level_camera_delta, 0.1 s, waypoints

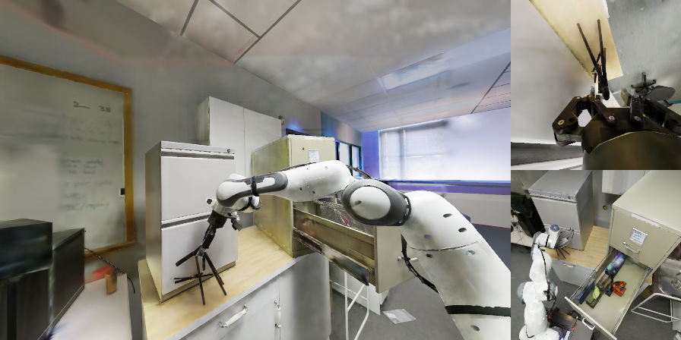R -236 324 643, -48 87 -10, 22 0 -98, 60. Camera 540, 0 -2 100, 100 3 0

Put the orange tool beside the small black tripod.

R499497501499500501501
